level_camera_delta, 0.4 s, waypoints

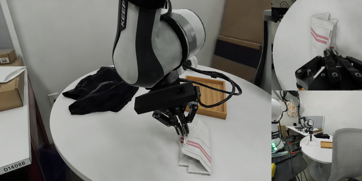R 136 356 410, 40 91 -10, -88 41 23, 9. Camera 403, 0 48 88, 100 0 0

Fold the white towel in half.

R497497500499504499519
